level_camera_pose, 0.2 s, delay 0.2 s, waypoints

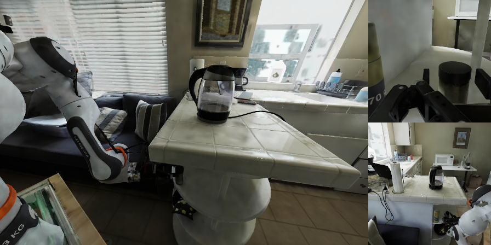R -24 462 429, 99 4 12, 12 -1 -99, 62. Camera 228, 1 43 90, 100 -3 0
R494616357599504512512499401062

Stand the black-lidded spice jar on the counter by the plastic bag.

R497615357599503512512499401062
